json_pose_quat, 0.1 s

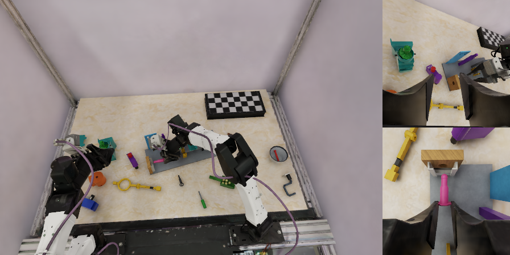R 333 52 58, -17 73 -66, 97 23 0, 24. L 291 259 234, 94 -23 -26, -8 -88 47, 49. Camera -131 -43 983, 56 -3 -83, -6 -100 0
{"right": {"position": [0.333, 0.052, 0.058], "rotation": [0.323, -0.567, -0.713, -0.256], "gripper": 0.024}, "left": {"position": [0.291, 0.259, 0.234], "rotation": [0.222, 0.787, 0.107, 0.565], "gripper": 0.049}}

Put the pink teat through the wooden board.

{"right": {"position": [0.332, 0.056, 0.053], "rotation": [0.348, -0.555, -0.705, -0.272], "gripper": 0.000}}
